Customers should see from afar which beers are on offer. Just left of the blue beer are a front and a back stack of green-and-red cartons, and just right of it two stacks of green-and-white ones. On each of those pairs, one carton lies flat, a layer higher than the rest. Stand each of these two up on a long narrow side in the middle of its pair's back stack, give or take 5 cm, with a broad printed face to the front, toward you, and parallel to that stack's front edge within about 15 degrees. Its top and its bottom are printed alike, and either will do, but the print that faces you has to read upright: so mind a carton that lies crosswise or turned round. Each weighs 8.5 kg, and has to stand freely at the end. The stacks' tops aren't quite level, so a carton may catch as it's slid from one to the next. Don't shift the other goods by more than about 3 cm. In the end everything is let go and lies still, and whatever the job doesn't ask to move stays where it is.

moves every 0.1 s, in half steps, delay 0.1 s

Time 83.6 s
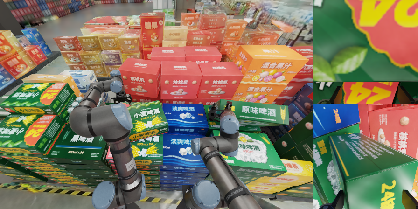C545 R609660388542553574510417554087 L423696435504599487403500475087

R464506510491448467500
R462508506491448467500
R463510504491446467500
R464512502490446469500
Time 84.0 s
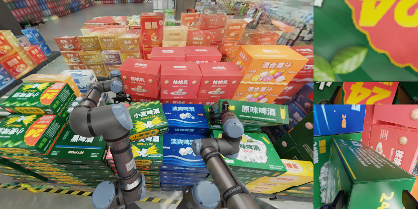C545 R605660390533550580486419557087 L423696435504599487403500475087

R465512501490446469500
R468514500486450469500
R470514499483454469500
R477518500474466469500
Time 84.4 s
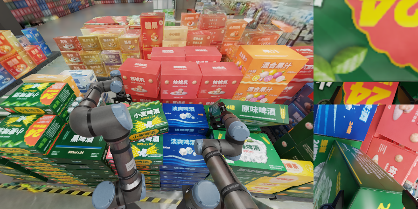C545 R602661390522550584464425555087 L423696435504599487403500475087

R484518504469476470500
R489520507462488474500
R492518509460498477500
R497518510458506480500
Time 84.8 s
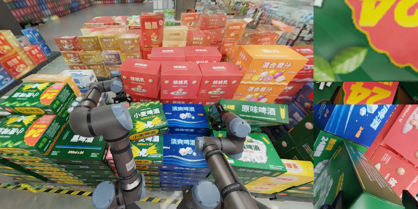C545 R600663390519557580449437558087 L423696435504599487403500475087

R498518511458510480500
R499516509463510483500
R499514506470510487500
R500510504480506491500
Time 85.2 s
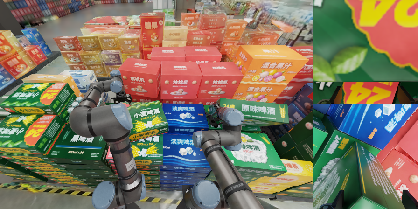C545 R600665391527568568447452569087 L423696435504599487403500475087

R498508503487504495500
R496506502492502498500
R497504501
R497504501
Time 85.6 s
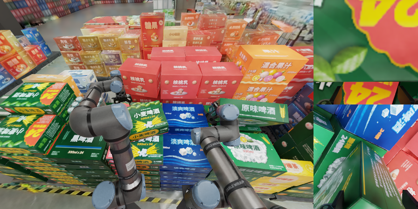C545 R600665392531571563447458573087 L423696435504599487403500475087

R497504501
R497504501
R497504501
hold
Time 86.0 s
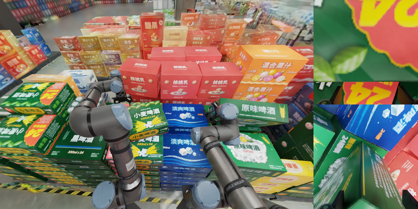C545 R600665392531572562447459574087 L423696435504599487403500475087

R504502500
R514502499
R522502501
R530500501498500499500
R529500503
R525498505497500501500
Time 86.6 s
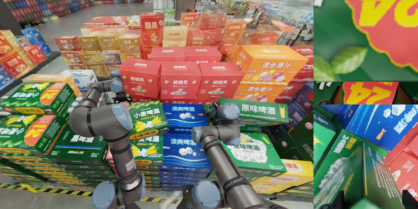C545 R602666392530572562447459574087 L423696435504599487403500475087

R519498507
R518500508496500500500
R516498509496500500500
R513498510495500501500
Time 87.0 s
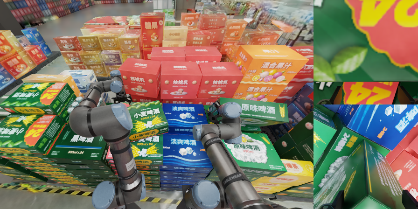C545 R604666393530573561447460574087 L423696435504599487403500475087

R512496511493500500500
R511494513492500502500
R512492519487500502500
R512490523487500502500
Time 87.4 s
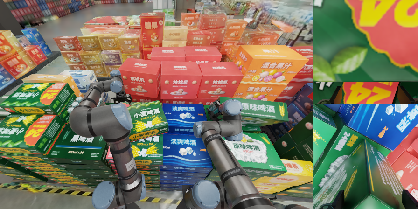C545 R605665394530575559447461575087 L423696435504599487403500475087

R514488529483500502500
R515488534482502503500
R515490527485502503500
R515490530485502503500
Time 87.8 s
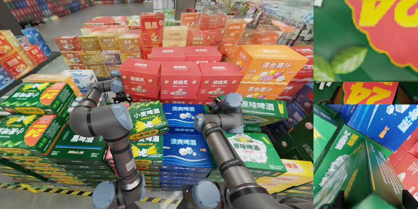C545 R606664398529579554447466578087 L423696435504599487403500475087

R514492531482500503500
R514492529485500503500
R516492532482500503500
R517492535482500503500
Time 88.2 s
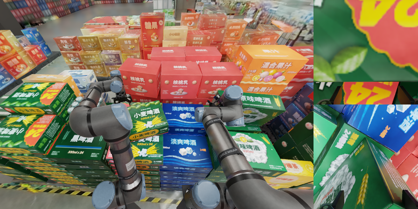C545 R607663402528583549448470580087 L423696435504599487403500475087

R516494532482500503500
R517494535482500503500
R516496537480500502500
R518496533483500502500
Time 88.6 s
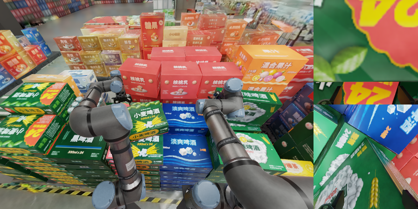C545 R609662406526587542448476582087 L423696435504599487403500475087

R517496535482500503500
R518500541479500504500
R522498545477500503500
R526498559472500505500
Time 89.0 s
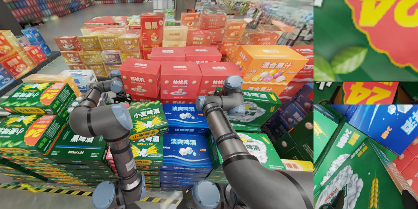C545 R609662407526588540448477583087 L423696435504599487403500475087

R532498572466500506500
R529500554473502503500
R500500500500500500500
R500500500
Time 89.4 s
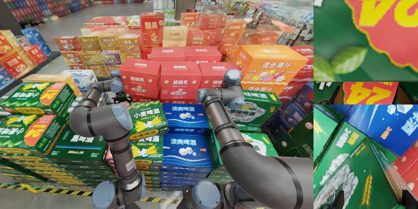C545 R610661412524591533448484584087 L423696435504599487403500475087

R497500482
R497500482
R497500485
R499500490
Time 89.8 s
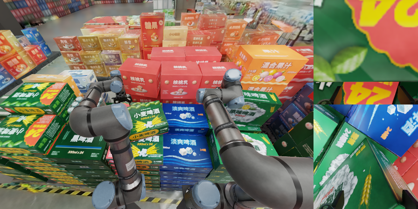C545 R609661411524591534448483584087 L423696435504599487403500475087

R501500494
R502500497
hold
hold
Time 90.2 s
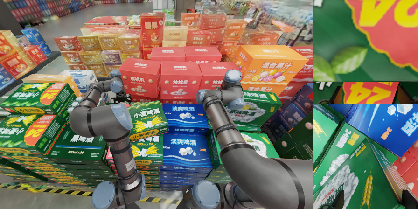C545 R609661411524591534448482584087 L423696435504599487403500475087

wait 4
R496486495 L497482510
R491470492 L495466520
R482440487 L494426522
R472414484 L496392519
R480396463502514508500 L524376498491522499500
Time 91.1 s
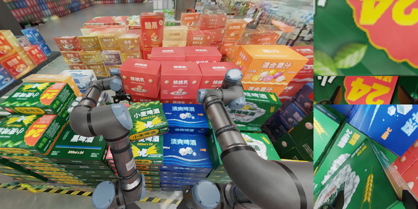C545 R609658409524591534448482584087 L423692436504599487403500475087

R491388444506528517500 L552370477485542498500
R515408426511544529500 L582400457476566498500
R536432414515556539500 L605432443470584496500
R555456409519564543500 L619462435465594496500
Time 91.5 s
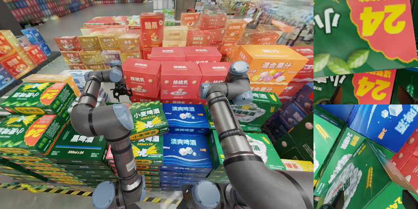C545 R608646404522591534458478588087 L428678435502598481401500489087

R564474405520568546500 L626480430464600495500
R570482407521570547500 L629490429463604497500
R571490405520570549500 L630496427461604496500
R573490406520572549500 L632498428461606496500
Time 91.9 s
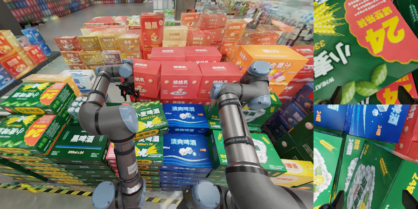C545 R615642392515592536488465593087 L442675426493594468404503529087

R573492406520572549500 L632498428461606496500
R575492407520572549500 L631498430461606496500
R575492407521572547500 L631498430461606496500
R575492407521572547500 L631500430461606496500
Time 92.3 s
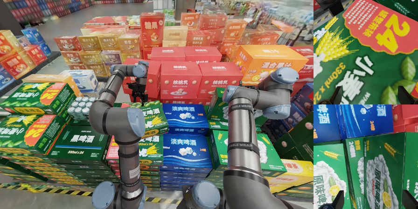C545 R624641381508591541523459588087 L458674418478589459426512566087

R575492407521572547500 L631500430461606496500
R575492407520572549500 L631500430461606496500
R576490405520572549500 L632500431461606496500
R576490405520572549500 L631502433461606496500
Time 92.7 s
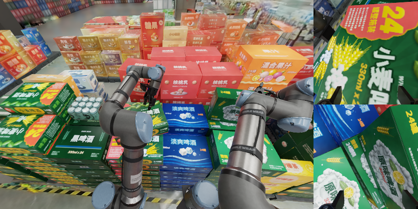C545 R633640370503588547556459572087 L474674409461583459461526588087

R577490406520572549500 L631504433461604496500
R576492408520572549500 L631512433461604496500
R576494408520572549500 L633518434461604496500
R576494408520572549500 L633526434461606496500
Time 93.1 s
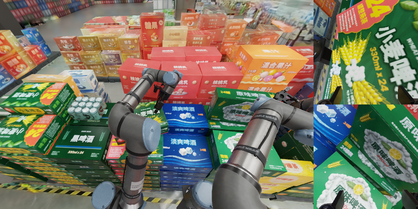C545 R643639358501584554582468548087 L490675401446577467502541591087

R577494406520572549500 L634534432461606496500
R573494413520568546500 L625536436464600498500
R569494417517564542500 L617536441467594497500
R559494430516554537500 L601532450471580497500
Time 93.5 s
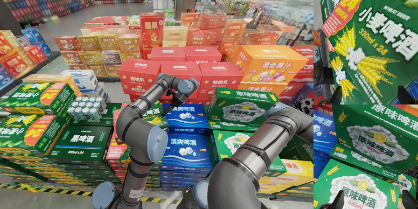C545 R652638347502580560597483519087 L505678394436574481540554574087

R550494441513546530500 L585528457476568498500
R539494456510536522500 L566522466480552498500
R531496467508528518500 L552516474484540500500
R521496480505518512500 L533510482490526501500
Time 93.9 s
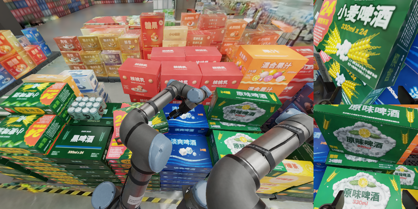C545 R658638339504577564600496498087 L516681388433574492560560553087

R514498487505510507500 L520506489493516500500
R507498495502506504500 L511506493497508501500
R504498498 L506504497
L503504499
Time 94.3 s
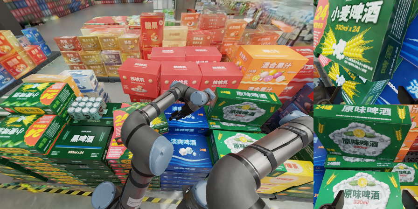C545 R660638337505576565600500492087 L519682387432573496564562546087

hold
hold
hold
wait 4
L498516496498500508500
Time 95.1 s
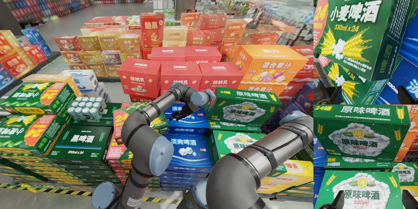C545 R660638337505576565600500492087 L520683387432573496564562546087

L497532494495500516500
L496562486491500532500
L494586483487500546500
L494606478484500556500
L492618477483500562500
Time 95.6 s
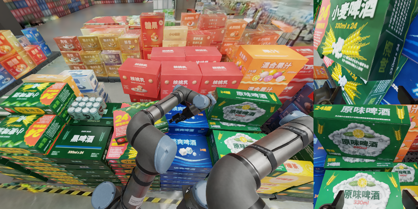C545 R660638337505576565600500492087 L519689385424565493556570543087

L494616478484502560500
L494608478485502558500
L495596481486502552500
L494588483487502546500
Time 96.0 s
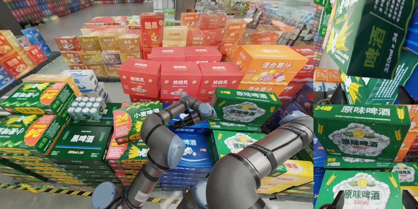C545 R660638337505576565600500492087 L518703382411543490537585538087

L485572487489500540500
L475562488492500534500
L462544490495500525500
L453530494496500519500
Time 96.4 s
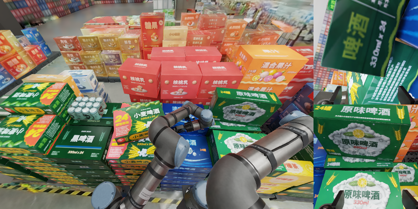C545 R660638337505576565600500492087 L516713381404527488521592533087

L447516495498500511500
L444508498499500506500
L447500500
L450494499
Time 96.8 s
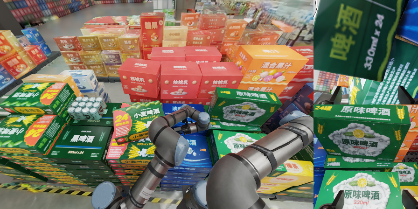C545 R660638337505576565600500492087 L510716380403521488516593532087

L456494500
L463494500
L474494501
L484494500
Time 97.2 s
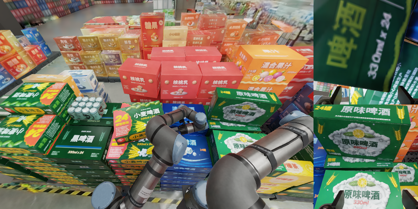C545 R660638337505576565600500492087 L505716380403520488516593532087

L490494501
L495496501
L497496501
hold
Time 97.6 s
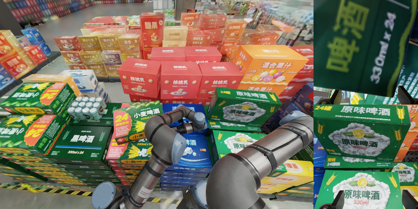C545 R660638337505576565600500492087 L503715380403520488516593532087

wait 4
L501494503503498502500
L498488508508498502500
L498484508510498503500
L495482509511496504500
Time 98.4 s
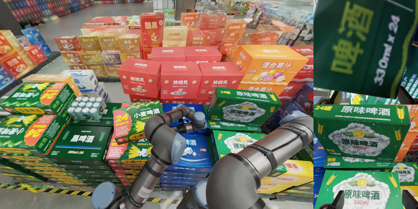C545 R660638337505576565600500492087 L503714380403520488515593534087

L493482508511496504500
L493482505511496504500
L493482505506498501500
L494482503
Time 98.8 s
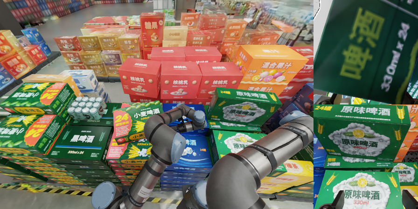C545 R660638337505576565600500492087 L503712381403519488513591538087

L494482499498500499500
L491478495497502498500
L488474489494504499500
L486474480494506499500
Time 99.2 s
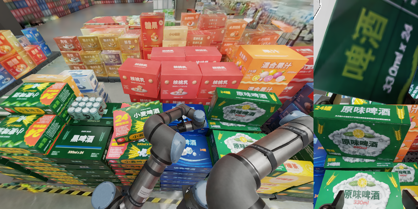C545 R660638337505576565600500492087 L502711381403520488514591538088

L483472474491508499500
L482468467489510498500
L477460459488514497500
L476456458486514496500
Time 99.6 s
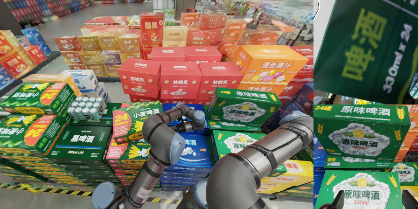C545 R660638337505576565600500492087 L501710379403520489515592536088

L473448454483514497500
L471446458483514497500
L468440459483516497500
L469438461481516496500
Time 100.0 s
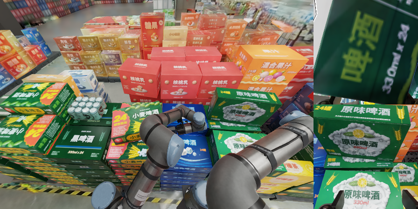C545 R660638337505576565600500492087 L499706375402521492517594530088

L471442467481514496500
L469436466479516497500
L464420463474518497500
L464418466474518497500
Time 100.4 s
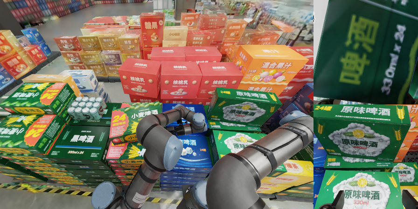C545 R660638337505576565600500492087 L497702372402521495520595523088

L468426475474516497500
L470430480475514499500
L471432486473514498500
L472432488473512498500
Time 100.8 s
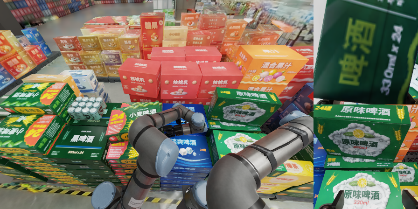C545 R660638337505576565600500492087 L493694368403522499522597512088

L473430494472512500500
L473430498470510499500
L475428507470512499500
L478428515470514499500
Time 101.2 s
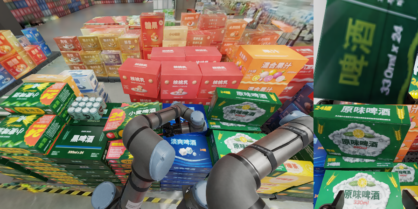C545 R660638337505576565600500492087 L490686367403523501523597499088

L481428526473518498500
L485428538473520498500
L489426547474524497500
L488412560471530495500
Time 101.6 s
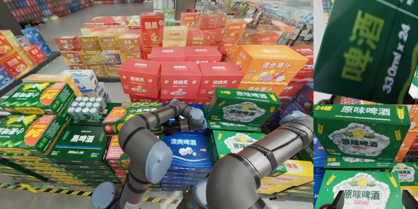C545 R660638337505576565600500492087 L488682368403523502523597490088

L488398574466538494500
L487382590461544491500
L487380594464544491500
L487382599462546490500
